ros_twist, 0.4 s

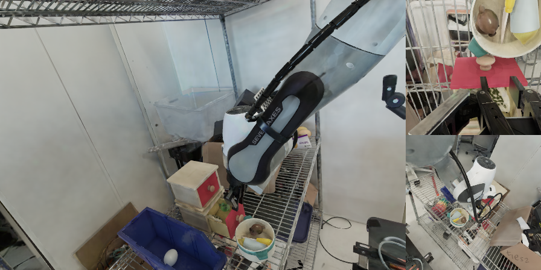R 689 -68 132, 21 2 -98, -3 100 1, 32. Camera 349 346 615, 66 -66 -36, -75 -61 -25

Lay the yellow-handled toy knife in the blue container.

twist: {linear: {x: -0.085, y: 0.023, z: -0.016}, angular: {x: 0.00, y: 0.19, z: -0.05}}
gripper: {position: 0.032}
